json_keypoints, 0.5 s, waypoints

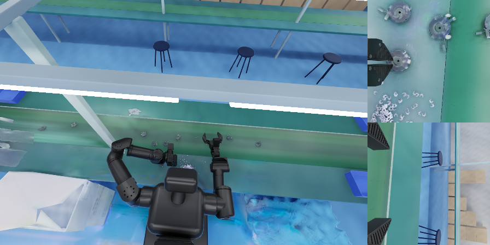R 587 -228 153, 95 14 -27, 15 -99 1, 108. L 305 79 38, 1 0 -100, 7 -100 0, 5. Camera -81 -11 1339, 53 2 -85, 8 -100 3
{"right": {"points": [472.7, -245.4, 185.4, 577.4, -165.2, 152.2, 596.4, -291.6, 152.9]}, "left": {"points": [304.3, 79.1, 157.9, 305.8, 66.2, 37.9, 304.0, 91.6, 37.9]}}

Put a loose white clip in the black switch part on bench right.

{"left": {"points": [310.2, 83.4, 151.9, 311.4, 73.4, 31.9, 309.8, 93.4, 31.9]}}
